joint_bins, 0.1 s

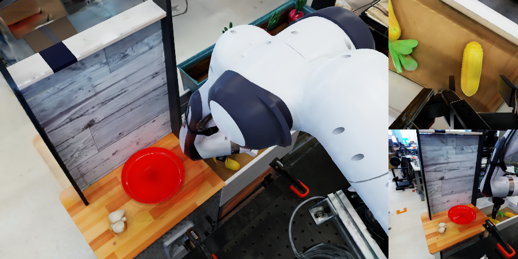R joints 3 66 -12 -104 29 169 -62, 537 -139 86, 0 -8 -100, -52 85 -6, 58. Camera 154 282 1038, 45 -34 -83, -61 -80 0

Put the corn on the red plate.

128 128 128 128 128 128 128 167
